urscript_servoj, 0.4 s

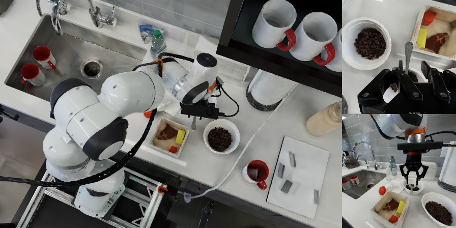R joints 7 6 -35 -136 -9 129 -38, 379 -243 131, -26 -6 -96, -25 97 0, 41. Camera -8 -307 1401, 27 12 -96, 41 -91 0
servoj([0.1194, 0.1082, -0.6119, -2.3706, -0.1504, 2.2585, -0.6599])
rq_move(132)

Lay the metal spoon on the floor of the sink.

servoj([0.0939, 0.1818, -0.5989, -2.4075, -0.1056, 2.3727, -0.7052])
rq_move(131)
